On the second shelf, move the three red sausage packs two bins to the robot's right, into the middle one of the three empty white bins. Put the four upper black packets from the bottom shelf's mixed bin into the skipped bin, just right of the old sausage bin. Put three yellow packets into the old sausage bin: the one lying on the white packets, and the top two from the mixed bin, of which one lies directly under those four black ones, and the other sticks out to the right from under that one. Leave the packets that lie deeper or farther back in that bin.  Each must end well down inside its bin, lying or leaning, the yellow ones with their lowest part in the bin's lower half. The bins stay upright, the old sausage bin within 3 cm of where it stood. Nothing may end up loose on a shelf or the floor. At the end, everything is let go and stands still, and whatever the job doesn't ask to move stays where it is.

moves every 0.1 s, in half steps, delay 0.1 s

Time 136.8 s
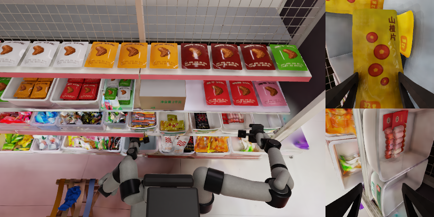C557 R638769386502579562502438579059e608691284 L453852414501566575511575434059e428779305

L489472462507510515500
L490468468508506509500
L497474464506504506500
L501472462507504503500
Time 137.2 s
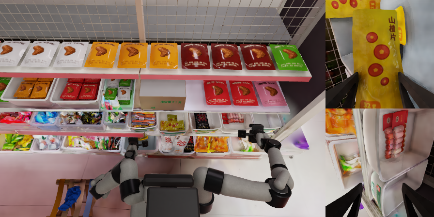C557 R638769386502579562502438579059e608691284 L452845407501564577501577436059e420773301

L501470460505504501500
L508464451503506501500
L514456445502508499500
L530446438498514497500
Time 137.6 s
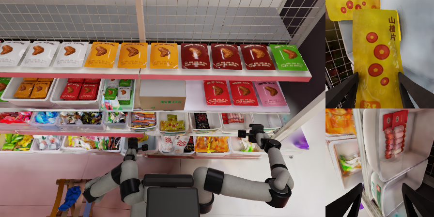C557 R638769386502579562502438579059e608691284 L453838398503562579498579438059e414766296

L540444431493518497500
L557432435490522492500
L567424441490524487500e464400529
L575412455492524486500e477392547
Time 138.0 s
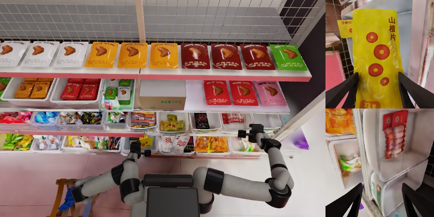C557 R638769386502579562502438579059e608691284 L464827384517566573494575434059e406752296

L575396478493522485500
L577374507501520483500
L579370518504520484500
L581370526507518484500
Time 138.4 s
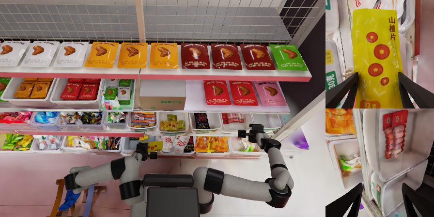C557 R638769386502579562502438579059e608691284 L480810375536570562493568427059e404732305

L589370531507516484500
L587376543506512487500
L587382555506510487500
L580402566504504491500
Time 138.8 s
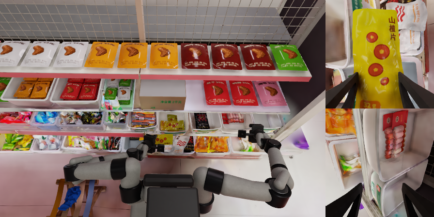C557 R638769386502579562502438579059e608691284 L496787381547566559493569428059e407720312

L575418574
L567450572499498498500e545506583
L557474571497494502500e555500584
L547498567493492509500
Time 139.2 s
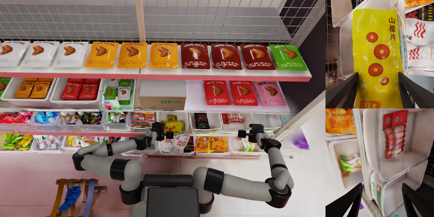C557 R638769386502579562502438579059e608691284 L509775394548566558496568426059e414722326

L545512564492494510500
L536540553483494510500
L529550548476496510500
L519544540474496507500
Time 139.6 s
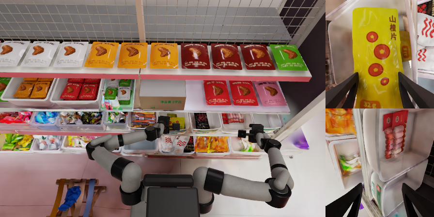C557 R638769386502579562502438579059e608691284 L515783406538576552495558419059e425726339

L513532534474496504500
L511530526473496498500
L510532520473496493500
L510534513473498490500
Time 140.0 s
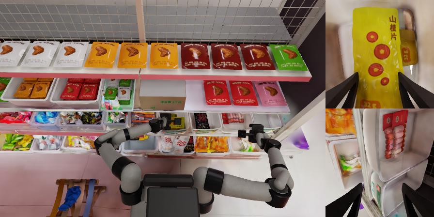C557 R638769386502579562502438579059e608691284 L516791412535586537497540409059e432729345

L509538504471500487500
L513532499473500486500
L511528498478500487500
L511514498489500493514
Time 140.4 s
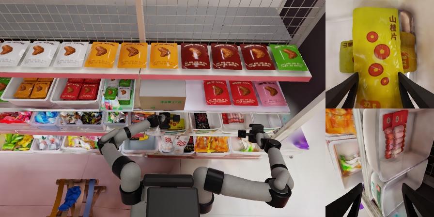C557 R638769386502579562502438579059e608691284 L517798413541589520500522402059e434732346

L509502499498500497512
L508496502501500497508
L505496504
L505496504
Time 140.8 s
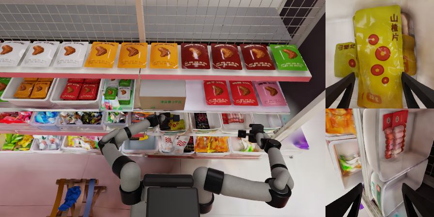C557 R638769386502579562502438579059e608691284 L517800412543589517500519402070e435734346

L504496502
L504496502
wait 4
L502492508512500504500
L505482516524498509500
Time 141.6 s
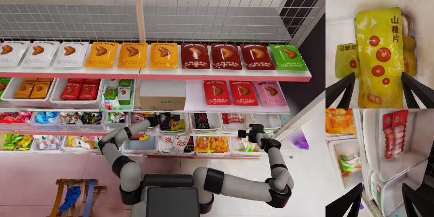C557 R638769386502579562502438579059e608691284 L518799413543588518501520402070e435734346

L503472512532498514495
L501464509534498514495
L495456496534500517491
L489454486531500516494
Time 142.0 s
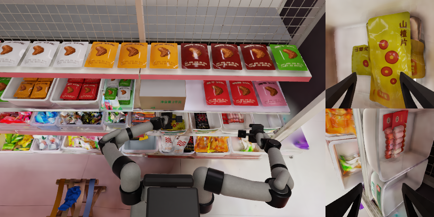C557 R638769386502579562502438579059e608691284 L519793414536586536500538408063e435732346

L485452474527498514492
L483452468523496512495
L484448451517496509490
L484438442512496509493
